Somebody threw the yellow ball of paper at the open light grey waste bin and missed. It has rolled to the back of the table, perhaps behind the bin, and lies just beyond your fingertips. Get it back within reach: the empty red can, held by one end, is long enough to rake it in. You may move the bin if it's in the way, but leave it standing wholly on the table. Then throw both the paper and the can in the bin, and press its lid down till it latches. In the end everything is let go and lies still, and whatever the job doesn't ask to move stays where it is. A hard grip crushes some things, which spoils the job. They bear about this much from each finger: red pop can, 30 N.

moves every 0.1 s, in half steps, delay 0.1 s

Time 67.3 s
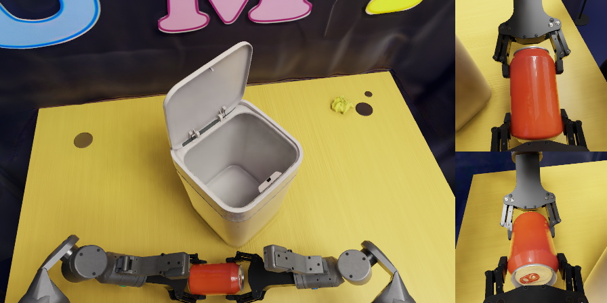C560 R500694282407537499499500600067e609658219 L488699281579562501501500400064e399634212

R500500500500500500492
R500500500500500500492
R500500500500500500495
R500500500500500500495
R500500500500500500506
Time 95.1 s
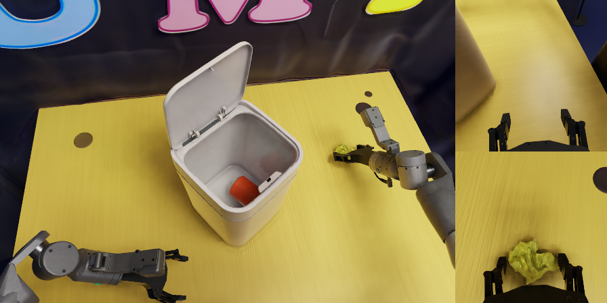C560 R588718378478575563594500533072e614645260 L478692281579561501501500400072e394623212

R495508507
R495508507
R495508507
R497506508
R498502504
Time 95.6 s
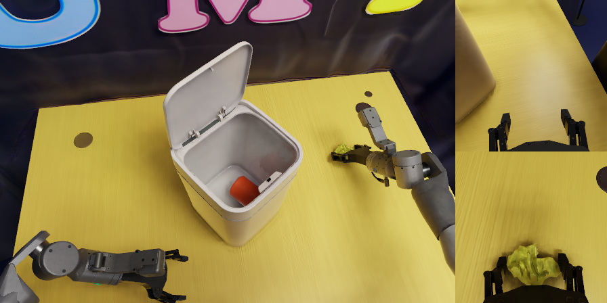C560 R587721380478575563594500533072e612645262 L478692281579561501501500400072e394623212

hold
hold
hold
R500498502500502498494
R500498502500502498494
R496498500500500500489
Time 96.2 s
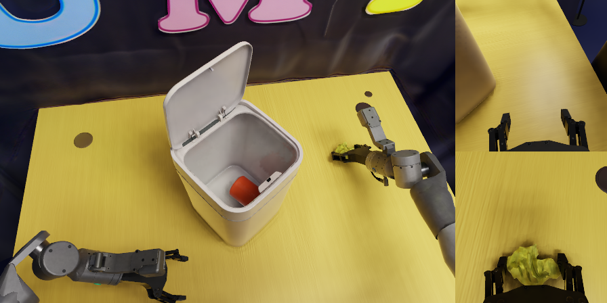C560 R587721380479575563595499533069e612645263 L478692281579561501501500400072e394623212

R500500500500500500489
R500500500500500500489
R502500500500500500489
R502500500500500500489
R502500500500500500494
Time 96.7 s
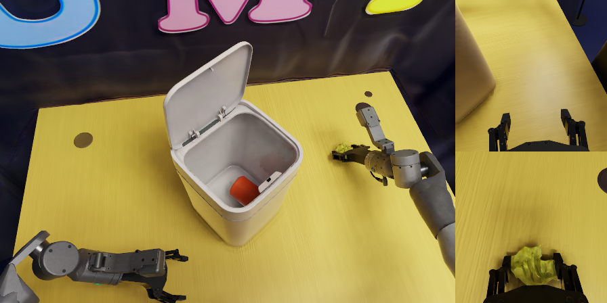C560 R587720380478574563594500533059e612645262 L478692281579561501501500400072e394623212

R502500500500500500494
R506458483500500500494
R512416467500500500504
R516394464
R515396459
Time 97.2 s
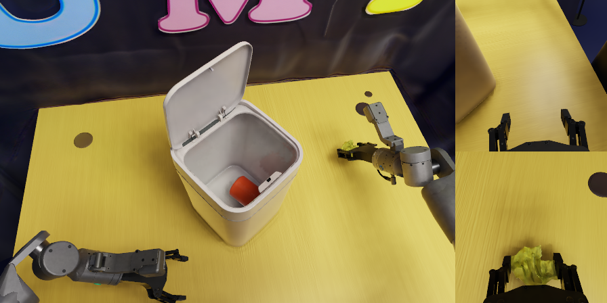C560 R588710376478575563595500533058e618644258 L478692281579561501501500400072e394623212

R509440475
R505482493
R500502496
Re494508497
Re494508497
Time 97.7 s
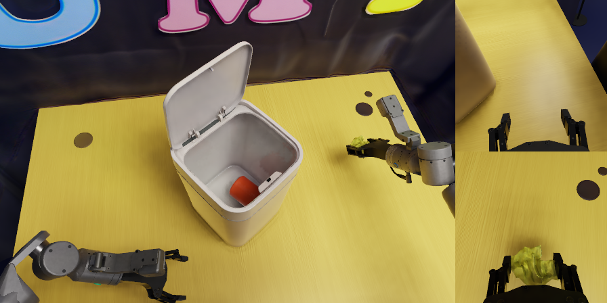C560 R590699372478575563594499533058e624641253 L478692281579561501501500400072e394623212

hold
hold
hold
hold
R473464487504490500500
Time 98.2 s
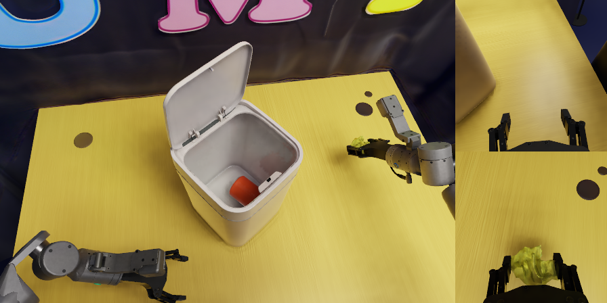C560 R590699372478574563594500533058e624641252 L478692281579561501501500400072e394623212

R447430473506480503500
R441412469510476503500
R444412467510476503500
R442416467508476503500
R441414469508476503500
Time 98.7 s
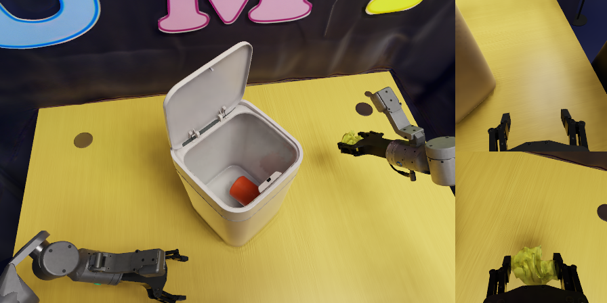C560 R576681365464570562587500550058e629636249 L478692281579561501501500400072e394623212

R441412469510476503500
R443410469510476503500
R443410469510476503500
R443410471510476503500
R441410471510476503500
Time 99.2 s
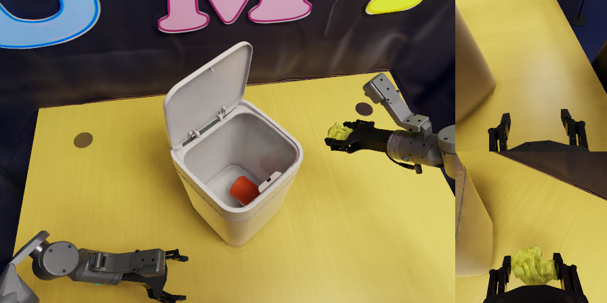C560 R560660355448564556573500568058e633629249 L478692281579561501501500400072e394623212

R441408471512476503500
R439410471510476503500
R439412471510476501500
R437418468510474503500
R436430466508474503500
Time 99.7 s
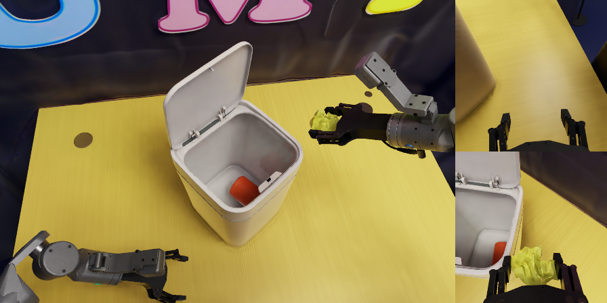C560 R544637347434558548556496583058e633624255 L478692281579561501501500400072e394623212

R438462466502478500500
R436486464498478500500e486486535
R447498471498482500500e491486527
R451510476496484498500
R445522473494482497500
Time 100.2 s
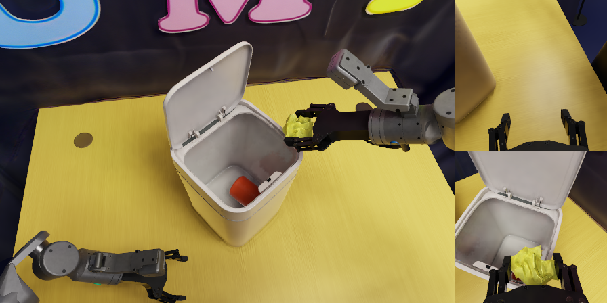C560 R528632338426558534539496592058e630622263 L478692281579561501501500400072e394623212

R447522475494484497500
R445524487496488500500
R438528495498490500500
R439530505
R442528513
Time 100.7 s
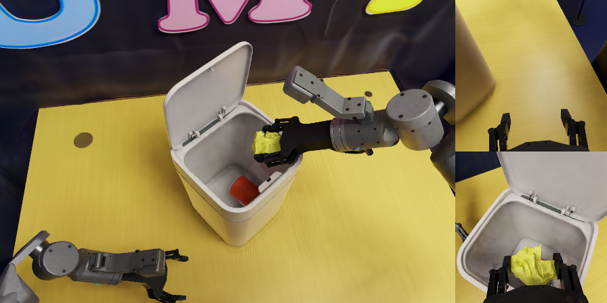C560 R514639334423560523528500596058e623625271 L478692281579561501501500400072e394623212

R467516510500500500515e481502520
R490504503498500500515e499492508
R503498506500502498510
R503500504
hold
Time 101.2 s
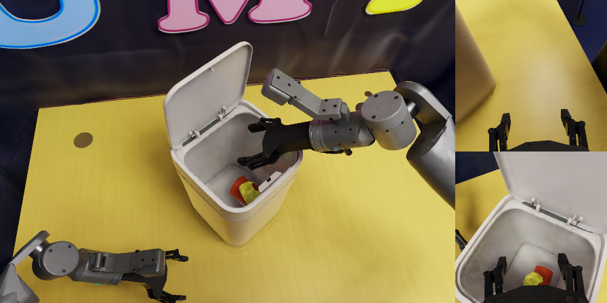C560 R508641335423560522528500596072e619626274 L478692281579561501501500400072e394623212

hold
hold
R512456497500500496500
R523414495499502492500
R525384497501502492500
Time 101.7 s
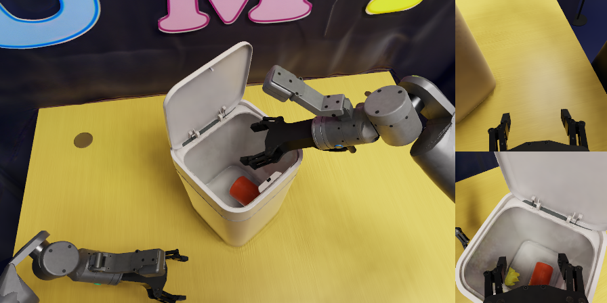C560 R510637334425563521528501596072e619624275 L478692281579561501501500400072e394623212

R525384497501502494500
R514428502
R509478509
hold
hold
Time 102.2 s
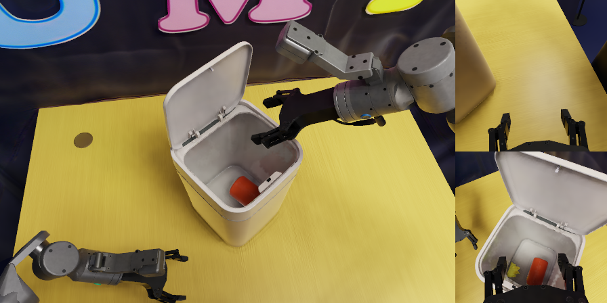C560 R513620334428565522529500596072e620612280 L478692281579561501501500400072e394623212

hold
hold
R487460523505490505469
R473420543511482509469
R467404558513484508460
R465410558510486501465
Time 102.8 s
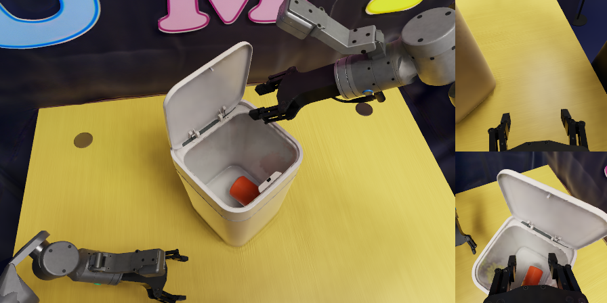C560 R510610339424562519521497598039e616605284 L478692281579561501501500400072e394623212

R461424560507494489474
R456434563507502479489
R451452557505506476491
R453468555505508478494
R465482538504504484500e439426505
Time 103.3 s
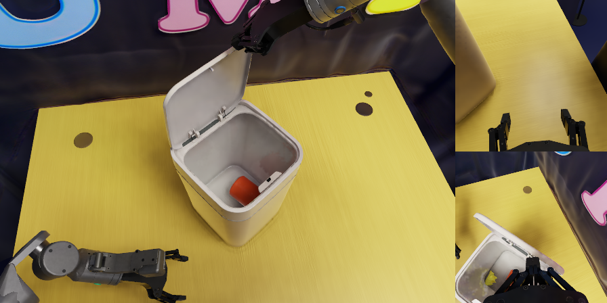C560 R500595355432571521519489598000e599585294 L478692281579561501501500400072e394623212

R460498533501502490500e445450503
R457514543503504492500
R456520529
R467536520
R470556518
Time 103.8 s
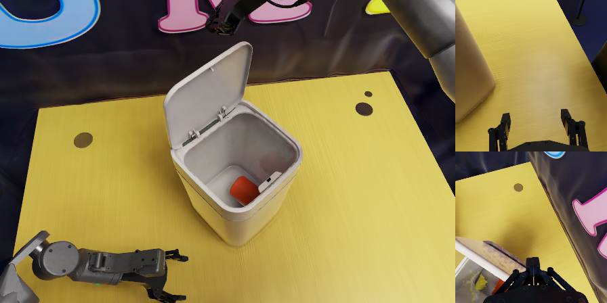C560 R490596364438574524521486597000e585576296 L478692281579561501501500400072e394623212

R484562496
R503556478e532528502
R529536463e557522493
R548522453
R528508469
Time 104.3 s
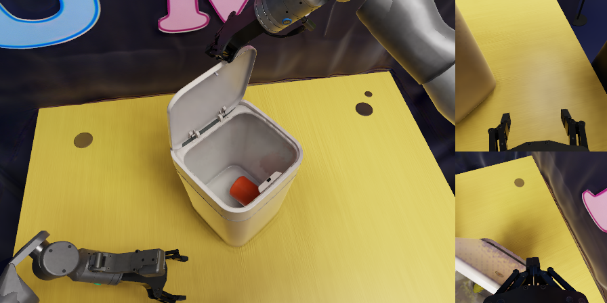C560 R492608361438575524521486597000e590582296 L478692281579561501501500400072e394623212

R526508467
R540514454
R530510467
R528514467498498500500
R538520454e553506474
